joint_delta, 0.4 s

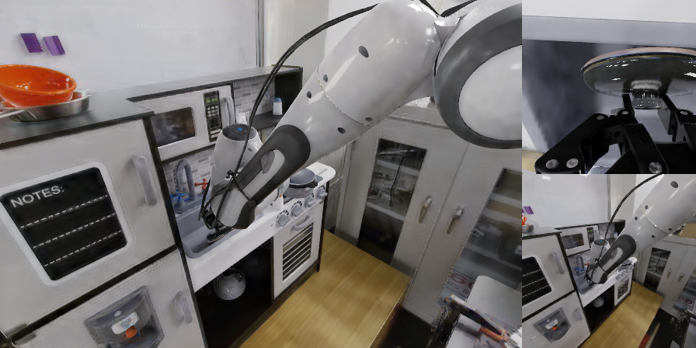R joints 25 44 -13 -98 7 163 6, 751 159 250, 40 -1 -92, -7 100 -4, 31. Camera 221 451 732, 66 -58 -48, -67 -74 -4

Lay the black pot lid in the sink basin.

R475534529519516539492469
